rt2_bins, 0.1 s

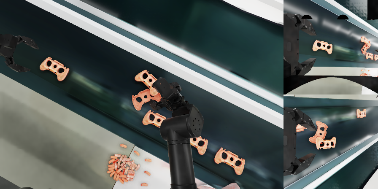R 616 -70 77, 11 41 -90, 97 -23 1, 102. L 397 507 99, 14 -38 -91, -95 -32 -1, 102. Camera 445 -85 1050, 12 8 -99, 58 -81 0

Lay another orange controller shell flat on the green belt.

0 129 129 126 128 128 128 17 128 128 128 128 128 128 15
